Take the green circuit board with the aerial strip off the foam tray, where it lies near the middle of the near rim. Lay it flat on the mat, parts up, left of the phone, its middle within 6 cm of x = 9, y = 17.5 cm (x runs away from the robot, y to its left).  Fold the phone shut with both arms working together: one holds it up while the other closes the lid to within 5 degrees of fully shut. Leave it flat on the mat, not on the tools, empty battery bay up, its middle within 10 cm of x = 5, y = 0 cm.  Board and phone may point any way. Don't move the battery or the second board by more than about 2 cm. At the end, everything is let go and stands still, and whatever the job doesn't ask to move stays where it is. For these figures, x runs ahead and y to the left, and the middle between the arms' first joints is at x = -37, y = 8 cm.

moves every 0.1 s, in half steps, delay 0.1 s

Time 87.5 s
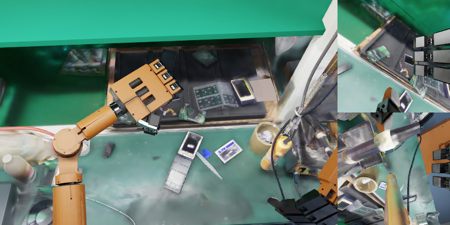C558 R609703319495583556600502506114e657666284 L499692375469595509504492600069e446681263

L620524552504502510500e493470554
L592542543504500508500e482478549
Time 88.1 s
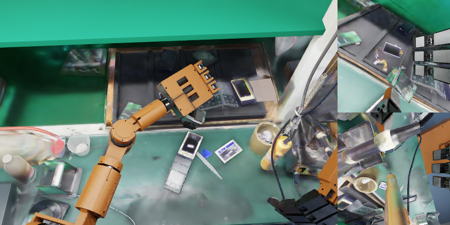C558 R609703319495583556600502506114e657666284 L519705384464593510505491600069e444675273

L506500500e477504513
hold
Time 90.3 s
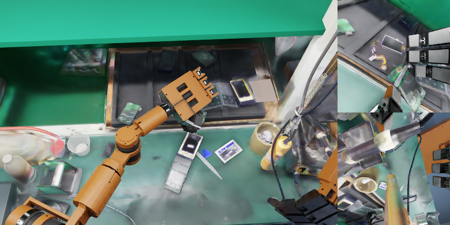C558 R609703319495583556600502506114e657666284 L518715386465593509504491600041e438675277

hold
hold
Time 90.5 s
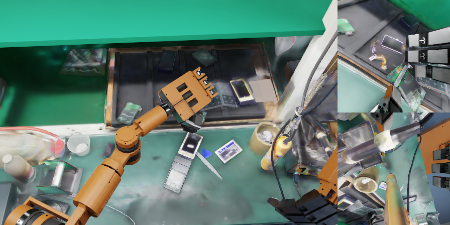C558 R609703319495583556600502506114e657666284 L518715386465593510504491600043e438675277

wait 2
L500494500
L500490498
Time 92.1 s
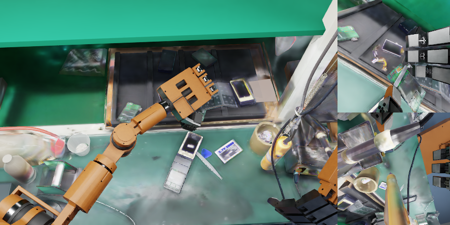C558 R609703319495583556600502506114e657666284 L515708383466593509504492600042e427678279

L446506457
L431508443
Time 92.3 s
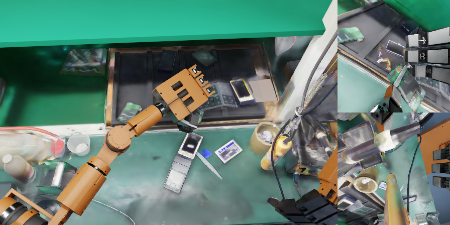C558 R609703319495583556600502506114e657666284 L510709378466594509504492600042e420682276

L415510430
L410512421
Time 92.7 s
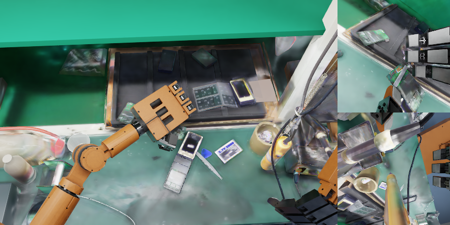C558 R609703319495583556600502506114e657666284 L494710364465593510504491600042e406691263

L410530419
L414540422
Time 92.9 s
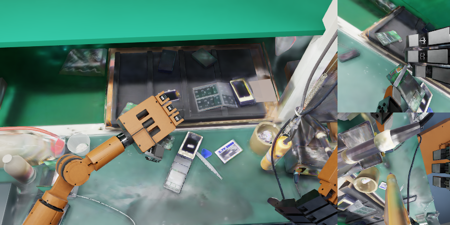C558 R609703319495583556600502506114e657666284 L485712356464593511504490599042e397694255

L425548432
L437552443
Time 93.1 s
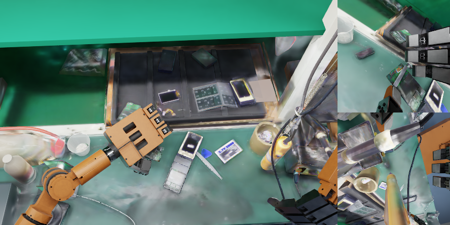C558 R609703319495583556600502506114e657666284 L476717349463593510504490599042e387695248

L460552460e446494459
L475552475e469496472
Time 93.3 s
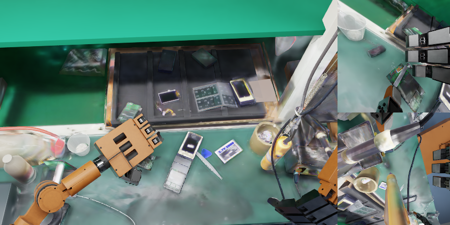C558 R609703319495583556600502506114e657666284 L471722345463592511504490599042e381694244

L493540488
L498530494
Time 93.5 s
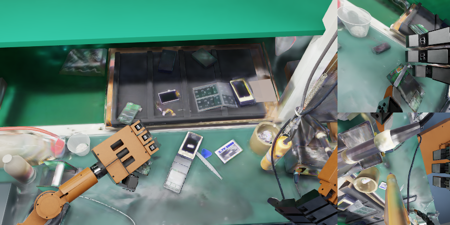C558 R609703319495583556600502506114e657666284 L470726343463592511504490599042e380694242

L500518498
L502512498
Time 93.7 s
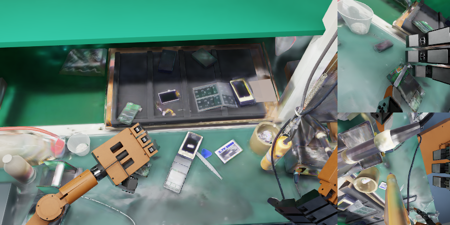C558 R609703319495583556600502506114e657666284 L470728343464593510504490599042e380694241

L500506498
hold
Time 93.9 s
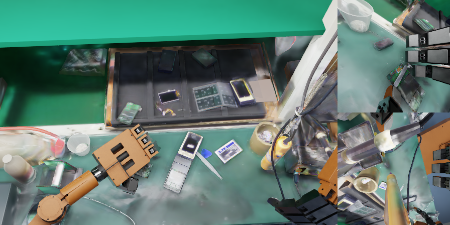C558 R609703319495583556600502506114e657666284 L470729343464593510504491599042e380694240

hold
hold
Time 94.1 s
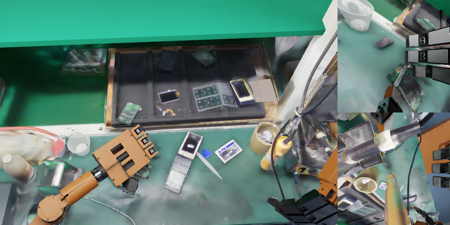C558 R609703319495583556600502506114e657666284 L470729343464593510504491599042e381694240

hold
R502482498500500500470 L500500500500500500540
R504464496500500500470 L500498500500500500540
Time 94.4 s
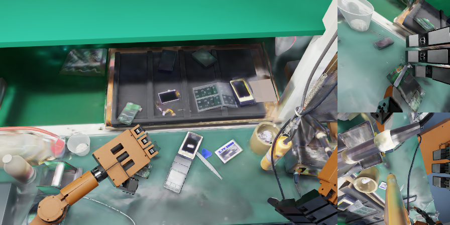C558 R609702319496583555600501506078e657665284 L470729343464593510504490599067e381694240

R506440496500500500507 L500498500502500500522
R508424494 L500498500500500500507
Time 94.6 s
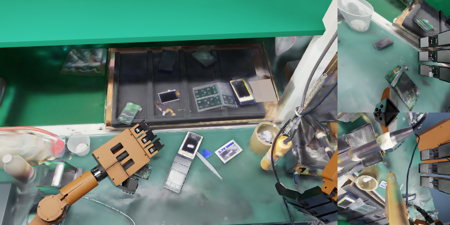C558 R610697318496584555600501506084e657664285 L471728343465593511504490599088e381694240

R510408495 L502488500502504502500
R512400493 L498476502506508504500
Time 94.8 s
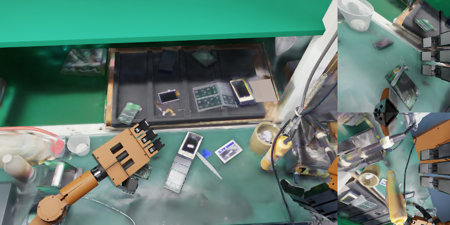C558 R611685317496584554600501506085e658661288 L470728343464593511505490599089e379694241

R487406487520494503500 L504450500514520505500
R461416482536488504500 L508428502520530507500
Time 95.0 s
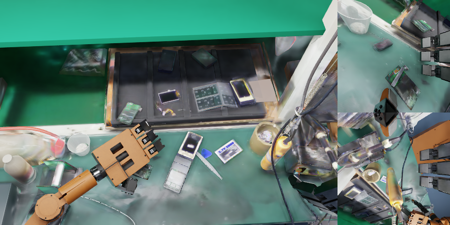C558 R609675316494578562600501509085e659658288 L471722342463591520515485598090e377692244

R437438481544490506500 L528438497526540509500
R421456484548490506500 L538456500531548514500
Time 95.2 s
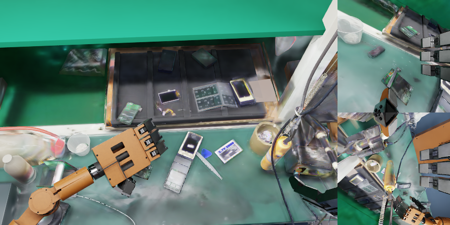C558 R604670314490570571599502512085e660657288 L472717344462587532526477594090e376691247

R409462487548496508500 L550468494529552513500
R400458493545498512500e471518513 L550470498531552514500
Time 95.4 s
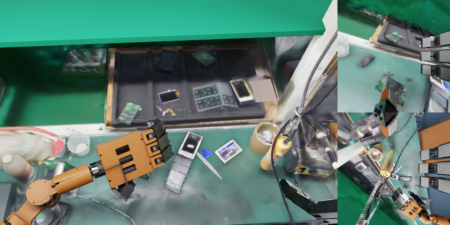C558 R592665313486553584599503515085e659658289 L479713343467579552549467581090e377690253

R398454499539504518500e455522524 L550472498531550514500e529490556
R398450503535506522500 L552474499531550514500e533486560
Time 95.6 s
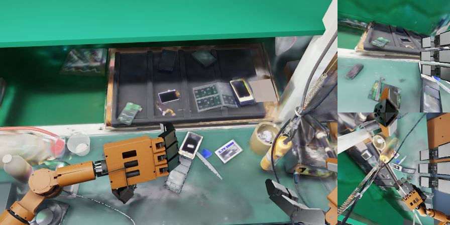C558 R584661312484543589599506515085e656659290 L483711342472573563561463570090e379689257

R401444509527512523500 L556480497531552514500
R403440511521514525500 L558484499533552514500
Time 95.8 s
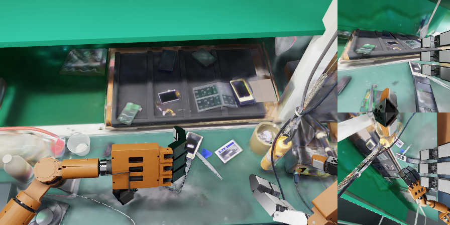C558 R574656313485532594599512511085e653660292 L488709343481563575574459553090e383687264

R407434517517518529500e436514535 L566494497533552514500
R411432520513520531500e426518536 L572502498531552514500
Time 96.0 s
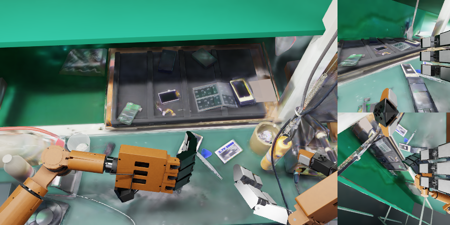C558 R564649315489525596597522506085e647661296 L495709342494552585585458532090e387684272

R423438518507518528500 L566508497527546511500
R435444517503516526500 L560510499524538509500
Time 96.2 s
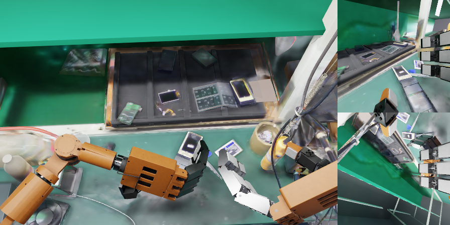C558 R556642317493522597595532500085e641662299 L502710342507543590590459513090e393680279

R455458514501512520500 L546510498518526507500
R469470511501508514500e455512514 L532504498512518507500
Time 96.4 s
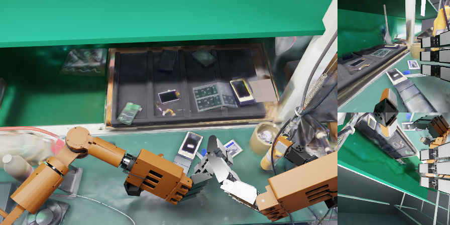C558 R550637318496521598592540495085e637663300 L507711342515537592592462500090e398678283

R486486505500504506500e463510510 L516500499506510502500
R496496502 L506498500e512502501
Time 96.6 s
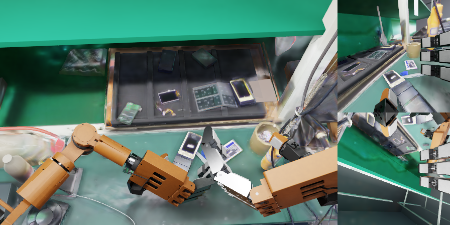C558 R549635319497520598590543494085e635663301 L509712342518535592593463496090e400676284

hold
hold
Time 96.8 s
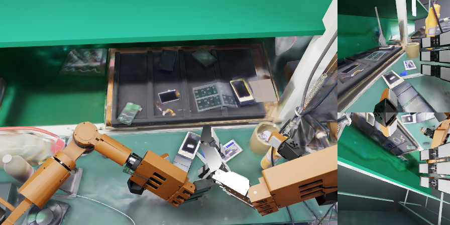C558 R549635319497520598590542494085e634664301 L509712342519535592593463495090e401676285

hold
hold
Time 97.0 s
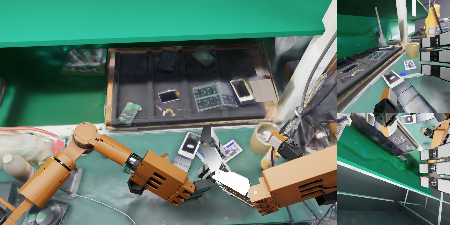C558 R549635319497520598590542494085e634664301 L509712342519535592593463495090e401677284

L502516500
L502538498
L502546496
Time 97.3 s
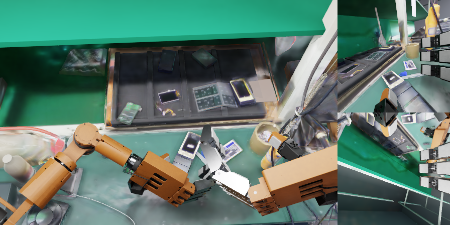C558 R549635319497520598590542494085e634664301 L509715342519535592593462495090e402677284

L502546496
L502536498
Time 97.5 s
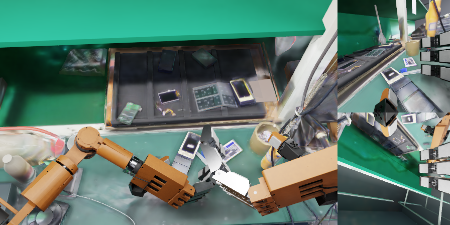C558 R549635319497520598590542494085e634664301 L509719342519534592593462495090e403678283

L502528498
L502518500
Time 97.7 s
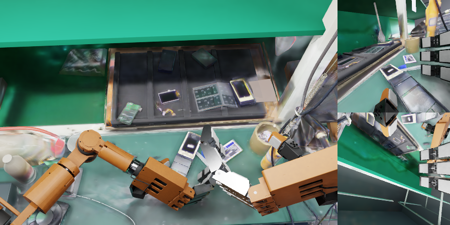C558 R549635319497520598590542494085e634664301 L509723342519535592593463495090e403679282

L500512500
L500506500
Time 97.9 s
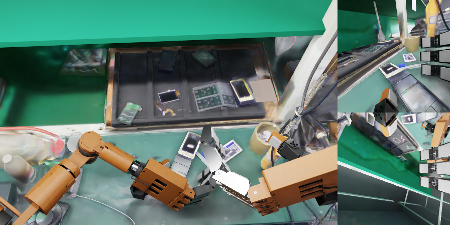C558 R549635319497520598590542494085e634664301 L509724342519535592593463495090e404679282

hold
hold
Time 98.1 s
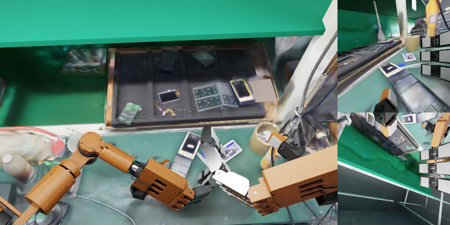C558 R549635319497520598590542494085e634664301 L509724342519535592593463495090e404679282

hold
L500500500500500500460
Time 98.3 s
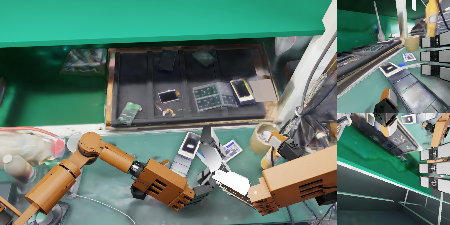C558 R549635319497520598590542494085e634664301 L509724342519535592593463495090e404679282

L500500500500500500460
L500500500500500500489
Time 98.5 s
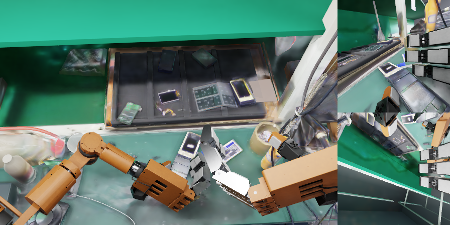C558 R549635319497520598590542494085e634664301 L509724342519535592593463495052e404679282

L500500498500500500483
hold
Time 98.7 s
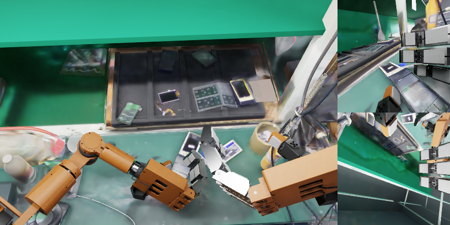C558 R549635319497520598590542494085e634664301 L509725341519535592593463495037e404679282

hold
hold
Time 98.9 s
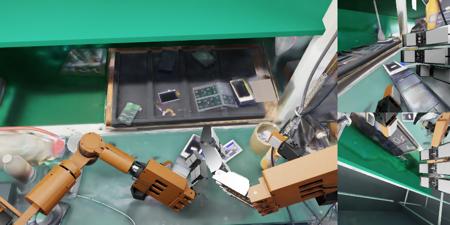C558 R549635319497520598590542494085e634664301 L509725341519535592593463495036e404679282

hold
hold
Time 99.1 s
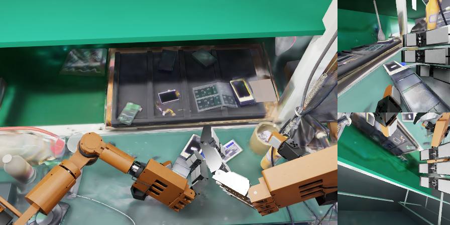C558 R549635319497520598590542494085e634664301 L509725341519535592593463495035e404679282

hold
R476496503498508504500 L500488500
R454490506494514508500 L500478500
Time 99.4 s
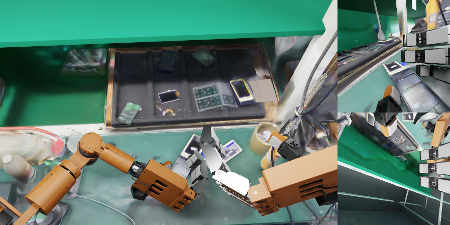C558 R546635319501523597589543489085e632664302 L509724341518536592593463496035e404679282

R423486514485524513500 L496458502498502500500
R401486521479534519500e399510523 L492442502
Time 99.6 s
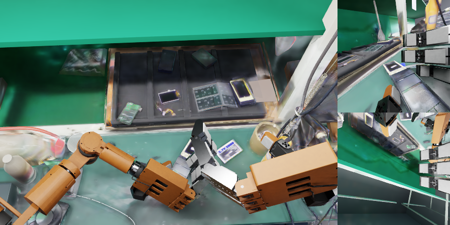C558 R540635321507528596587546481085e626664304 L509721340519537591593464496035e403678283

R391494527477542525500e381528508 L472424503492502492500
R390504531473546529500 L450416502485504487500
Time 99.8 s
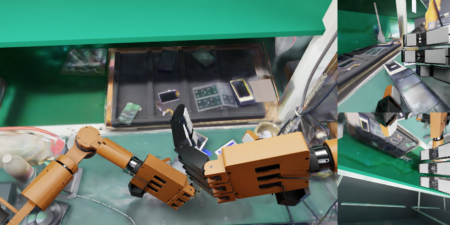C558 R529634323518537591579550464085e616665305 L507713341520538590592461496035e400677284

R404520535470546531500 L428422502479506483500
R416530536468546530500e400560449 L418432504475506481500
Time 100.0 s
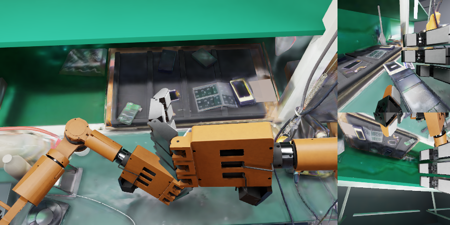C558 R519636327528550582565553445085e606670303 L500704341525543587589455496035e396675285

R430542537466546530500e403570427 L414438504473506479500e476492505
R436548535466544532500 L414438502473506479500e482492507
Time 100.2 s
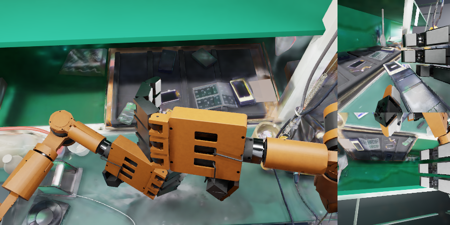C558 R511640330535563569548551429085e597676296 L491698341530550581586449500035e393674286

R448558537468544534500 L412438502473506479500
R454564538468542536500 L412438502473508479500
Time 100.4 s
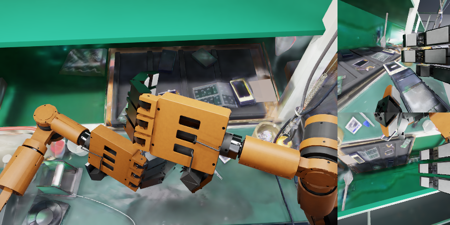C558 R506646335536575555530547417085e590683287 L482692341536556575582443503035e391673287

R462574538468540538500 L414436504473506479500
R466580536468538540500 L414436502473506479500
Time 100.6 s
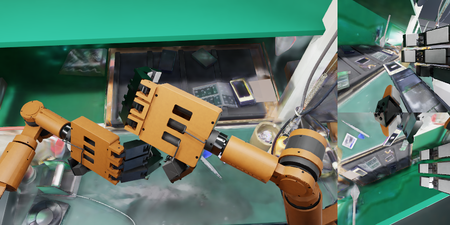C558 R501653339531586540510539409085e585689275 L473685341542560568577437508035e389671289

R468588532472532547500 L424444502477506481500
R469590528475528553500 L436452503481506483500
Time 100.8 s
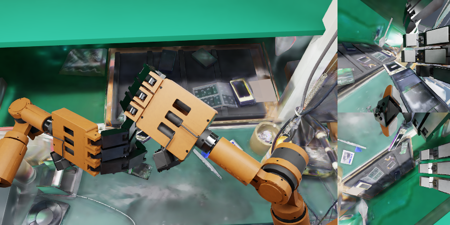C558 R498661343520594528493529405085e583694261 L464680341548563561573433512035e388668291

R463580514488514549500 L454466502487504489500
R460566504502500544500 L468474502490502494500
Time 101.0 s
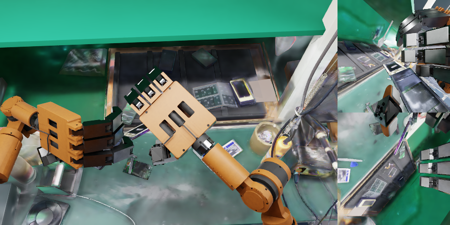C558 R494671345504598521482521404085e586698252 L459676342552564557570430515035e388666292

R466548502507496526500e564514503 L484488501
R478540507505496510500 L496496500
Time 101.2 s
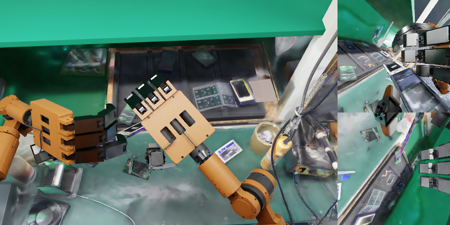C558 R490676345492597523481521404085e592699250 L457674342553564555569430516035e388665293

R488518505
R496504502
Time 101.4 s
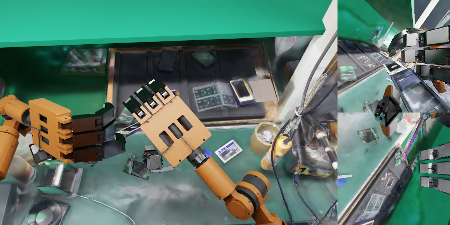C558 R488679345491597524483522404085e594699251 L457674342553565555569430516035e388665293

hold
hold
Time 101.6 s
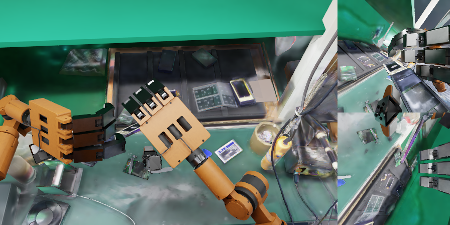C558 R488678345491597524482523404085e595699252 L457674342553565555569430516035e388665293

hold
R510504491496498498500
R519510481494496496500
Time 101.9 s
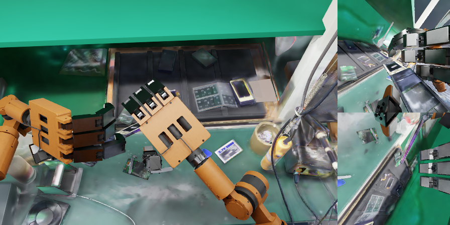C558 R489678344491597524483522404085e596700252 L457674342553565555569430516035e388665293

R519526475 L498500502
R515538473500502500500 L498498502502500500500
